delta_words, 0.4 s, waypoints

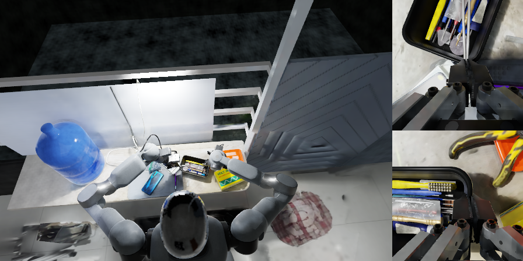R 71 1360 588, -11 96 26, 95 18 -26, 4. L -131 1319 571, 47 88 9, 11 4 -99, 4. Camera 1412, -1 84 54, 100 1 0

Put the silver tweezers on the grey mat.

R right 0 tipaway 0 close 4 L left 68 down 3 near 78 tipnear 1 ccw 26 tipright 4 close 4
